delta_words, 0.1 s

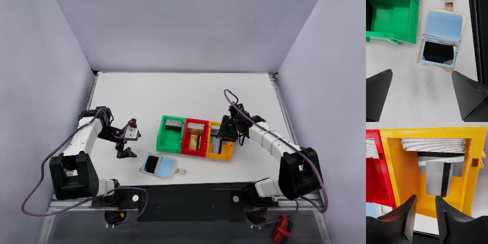R 188 867 440, -25 89 39, 93 34 -17, 27. L -197 811 369, 80 60 -2, -5 5 -100, 90. Camera 957, 0 86 52, 100 -1 0

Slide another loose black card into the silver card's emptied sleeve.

R left 3 up 42 near 5 tipnear 1 ccw 1 tipright 1 open 1 L left 33 down 9 near 18 tipnear 3 ccw 1 tipleft 9 close 1
